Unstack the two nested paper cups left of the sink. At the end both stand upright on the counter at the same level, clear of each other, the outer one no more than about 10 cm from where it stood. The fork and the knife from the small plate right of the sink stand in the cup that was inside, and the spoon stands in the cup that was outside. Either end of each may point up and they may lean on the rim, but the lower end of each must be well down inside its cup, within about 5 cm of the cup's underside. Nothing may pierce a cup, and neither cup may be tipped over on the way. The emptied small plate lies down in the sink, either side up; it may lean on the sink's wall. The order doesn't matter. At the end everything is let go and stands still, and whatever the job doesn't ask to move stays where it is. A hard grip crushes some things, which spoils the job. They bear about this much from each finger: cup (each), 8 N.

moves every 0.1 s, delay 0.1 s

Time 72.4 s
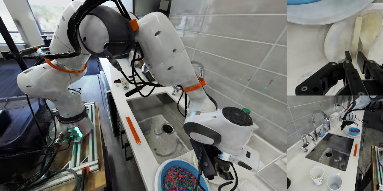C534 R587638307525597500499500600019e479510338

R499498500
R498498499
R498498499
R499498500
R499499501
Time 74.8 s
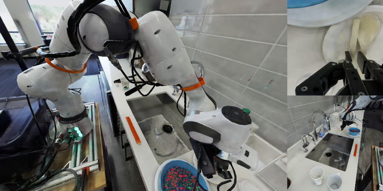C534 R586638308524597500499500600019e479510339

R503511498
R505512497
R506514497
R506513496
R507512496
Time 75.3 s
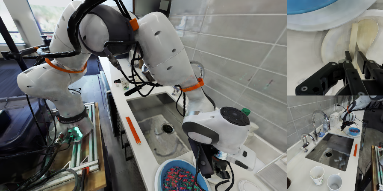C534 R585640308524597501499500600019e479510339

R507510496
R507509496
R507509496
R507509496
R506509496
R505509497
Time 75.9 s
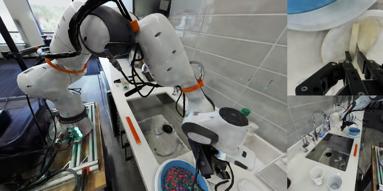C534 R586640308525597500499500600019e479510338

R504509497
R504509497
R504509497
R504505497
R504500497
R505498497
R506497496
R506497496
R505497496
R505497497
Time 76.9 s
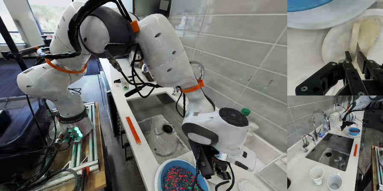C534 R586640308525597500499500600019e479511338

R505497497
R505497498
R504497498
R503498498
R501499499
hold
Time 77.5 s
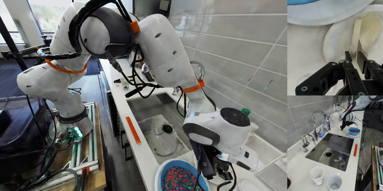C534 R587639307526597500499500600019e479511338

hold
hold
hold
hold
hold
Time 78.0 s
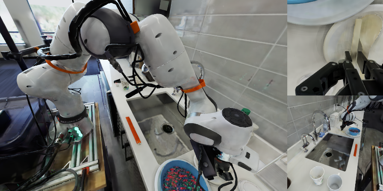C534 R587639307525597500499500600019e480511338

hold
R502501499
R503503499
R503505499
R503507499
R502508500
R501509501
R501506501
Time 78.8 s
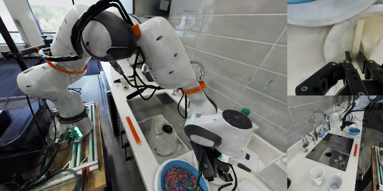C534 R587641307525597500499500600019e480513338

R502503500
R503501500
R503500500
R502500500
R502500500
R502500500
R502500500
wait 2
